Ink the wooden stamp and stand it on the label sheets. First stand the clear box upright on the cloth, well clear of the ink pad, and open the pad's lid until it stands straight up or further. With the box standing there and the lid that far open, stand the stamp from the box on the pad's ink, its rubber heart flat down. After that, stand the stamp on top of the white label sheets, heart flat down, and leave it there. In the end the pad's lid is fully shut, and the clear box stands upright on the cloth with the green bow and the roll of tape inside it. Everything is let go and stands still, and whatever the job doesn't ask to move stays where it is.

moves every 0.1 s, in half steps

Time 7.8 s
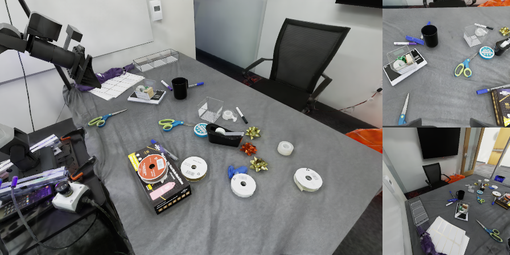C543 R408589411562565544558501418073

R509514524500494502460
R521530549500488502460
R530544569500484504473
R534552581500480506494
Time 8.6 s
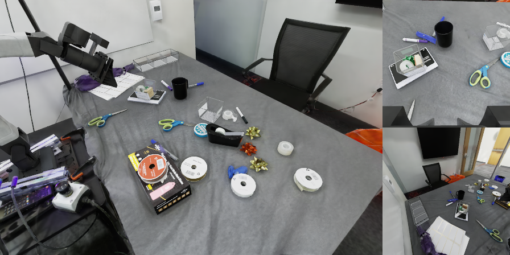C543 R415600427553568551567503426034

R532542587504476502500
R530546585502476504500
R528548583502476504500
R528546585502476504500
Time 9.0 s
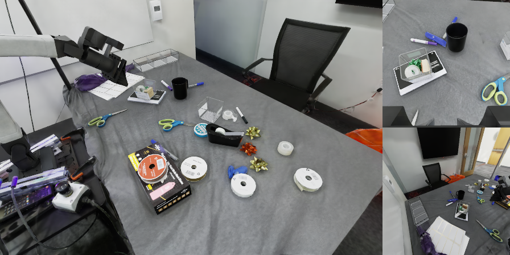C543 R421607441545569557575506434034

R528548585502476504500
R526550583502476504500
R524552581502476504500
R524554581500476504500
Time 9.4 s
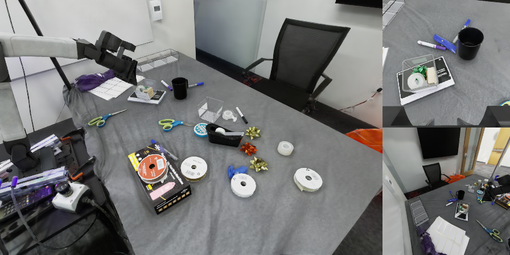C543 R426613451539569561580507440034

R522556581500474506500
R520554577500476506500
R509546554498480506500
R501546542498484508500
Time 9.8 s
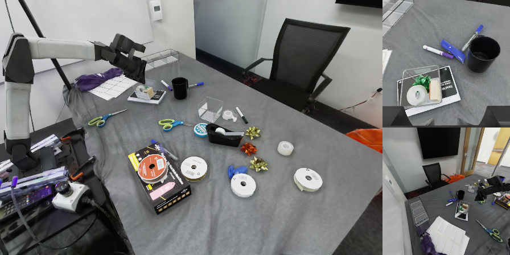C543 R432619464533568566586509449034

R497542534496484508500
R497544534496486508500
R493550528494486510500
R488552520492488512500
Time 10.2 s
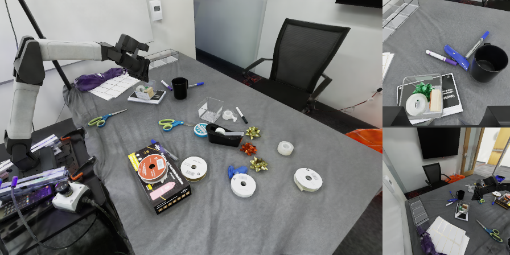C543 R435620470530566569588509453034

R488550516492490512500
R486546512492490512500
R486544512492490510500
R486544512492490510500
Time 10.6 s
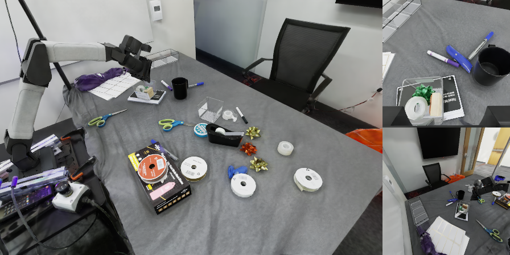C543 R436622472528566570589509456034

R486546512492492510500
R484544506492492510500
R482544502490494512500
R480540498490494510500
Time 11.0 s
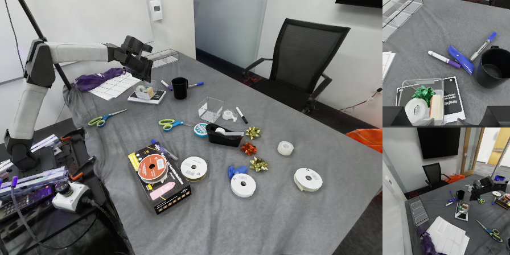C543 R436623474526567570590510457034

R482538498492496510500
R480538496492496510500
R482538496492496510500
R482536496492496510500
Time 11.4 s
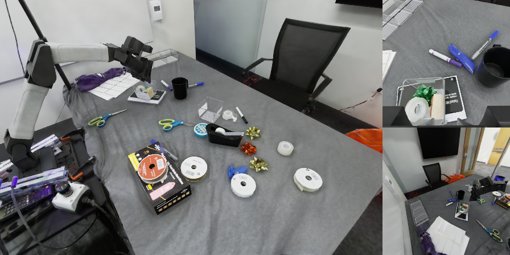C543 R435624474524568569590511458034

R486530496494498508500
R492516498
hold
R502494500
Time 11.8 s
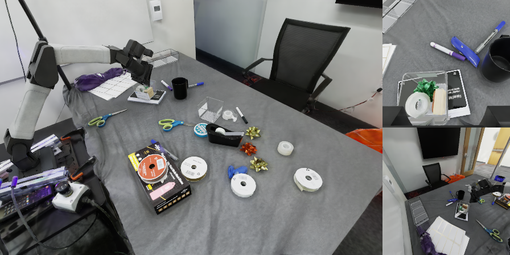C543 R434628473522571567590512458034

R502496500
R502496500
R502496500
R502496500
R502496500
R502496500
R502496500
R502496500
R506512514
R509526524
R511528526
R511534532
R513530532
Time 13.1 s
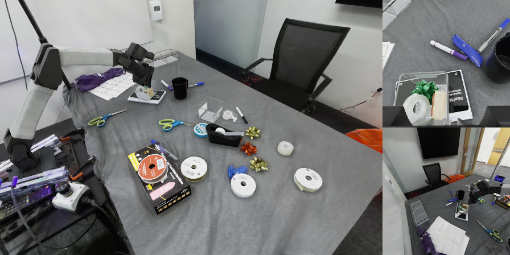C543 R434632475521571567590513459034

R515520532
R515512526
R513510522
R516510520
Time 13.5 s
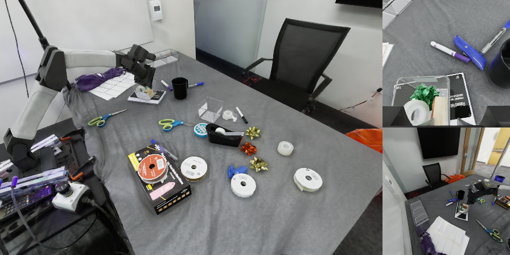C543 R434635478520571568591513460034

R516512520
R513516522
R512518520
R512516518
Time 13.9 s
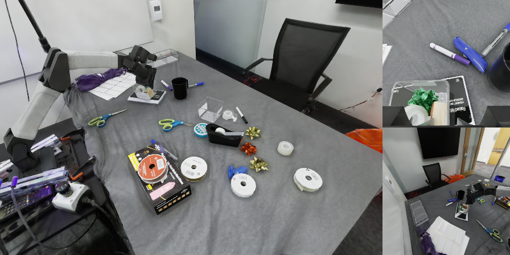C543 R435636481520570568591513460034

R510510512
R510506510
R510502508
R510502508
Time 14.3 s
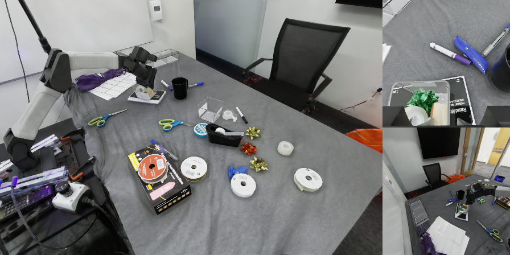C543 R436637481521570568591513460034

R510502508500502498465
R508504506500502498465
R502506502500500500479
R498506500
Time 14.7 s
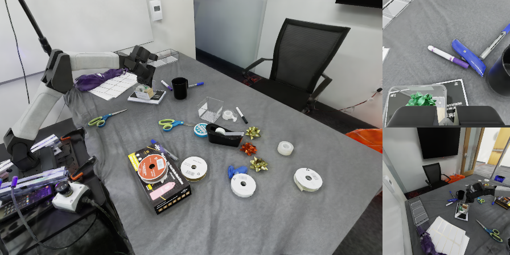C543 R437637482522570568590512459000

R498506500
R498506500
R498506500
R498506500
R498506500
R498506500
R498506500
R498506500
R498506498
R498506498
R498506498
R498506498
R498506498
R498504498
R498504498
R498478494
R498450490
R503440466498492500499
R505430442498486500499
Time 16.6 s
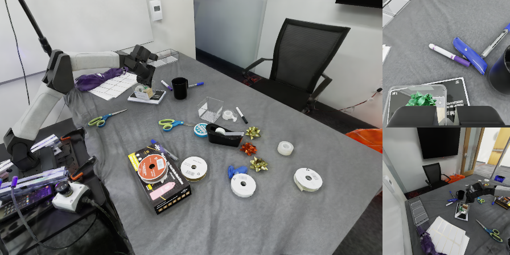C543 R436637481519571567591513460001

R512434422502480496499
R518434400502476496499
R521436390502476492499
R521436392504474490499
